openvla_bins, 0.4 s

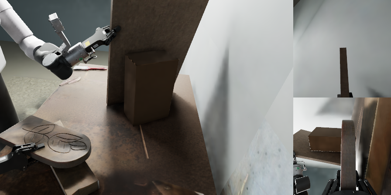R -345 173 617, 79 -27 55, -8 85 52, 27. L -113 -259 703, 84 -55 0, 45 68 -57, 17. Camera 608, 8 -82 -56

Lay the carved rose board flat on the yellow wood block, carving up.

126 136 128 133 127 130 0 131 132 124 132 127 129 0
